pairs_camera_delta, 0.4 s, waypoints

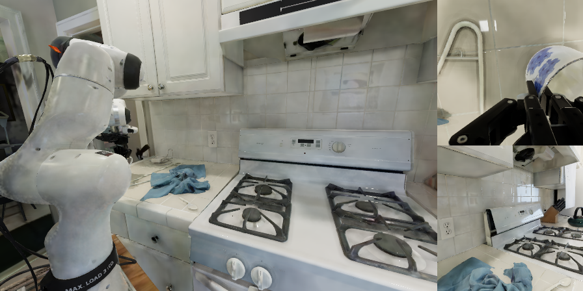R -533 96 999, -2 97 25, -87 -14 46, 5. Camera 396, -4 -97 -22

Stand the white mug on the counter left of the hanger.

position x=+1 y=+10 z=+2 rotation rx=+0.4 ry=-0.1 rz=+0.2 grip=-5
